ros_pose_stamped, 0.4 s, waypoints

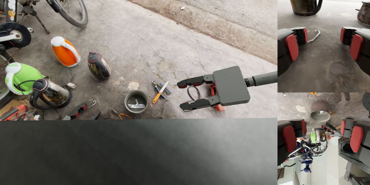R 424 -246 254, 1 85 -53, -100 1 1, 106. L 422 335 28, 80 -48 -36, -51 -86 1, 106. Base. Camera 139 1 938, 41 -1 -91, -1 -100 0
right_pose: {position: {x: 0.4245, y: -0.2456, z: 0.2541}, orientation: {x: -0.612, y: 0.624, z: 0.343, w: 0.344}}
right_gripper: {position: 0.1060}
left_pose: {position: {x: 0.4216, y: 0.3351, z: 0.0279}, orientation: {x: 0.795, y: -0.213, z: 0.546, w: 0.153}}
left_gripper: {position: 0.1060}
base: {forward: 0.0000, left: 0.0000, turn_left: 0.000}

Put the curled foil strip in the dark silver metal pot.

right_pose: {position: {x: 0.4246, y: -0.2456, z: 0.2543}, orientation: {x: -0.612, y: 0.624, z: 0.343, w: 0.344}}
left_pose: {position: {x: 0.4166, y: 0.3259, z: 0.0276}, orientation: {x: 0.795, y: -0.215, z: 0.546, w: 0.153}}
left_gripper: {position: 0.1054}
